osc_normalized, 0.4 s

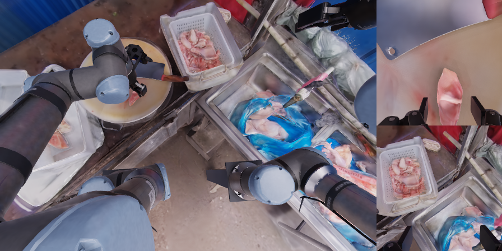R 371 -323 483, 49 0 -87, 0 -100 0, 87. L 391 190 150, 0 0 -100, -55 -84 0, 59. Camera 62 12 804, 25 -5 -97, -6 -100 4

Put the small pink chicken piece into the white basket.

[0.000, 0.000, 0.000, 0.000, 0.000, 0.000, -0.99, -0.002, 0.000, -0.063, 0.000, -0.002, 0.012, 0.57]
